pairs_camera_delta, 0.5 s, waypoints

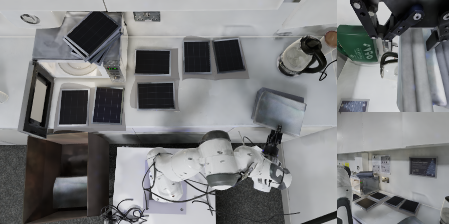R 573 80 1332, 32 -92 22, 0 24 97, 70. Camera 1410, 2 -25 -97

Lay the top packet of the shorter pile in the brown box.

position x=+2 y=-4 z=+4 rotation rx=-0.6 ry=-1.0 rz=+0.0 grip=-40
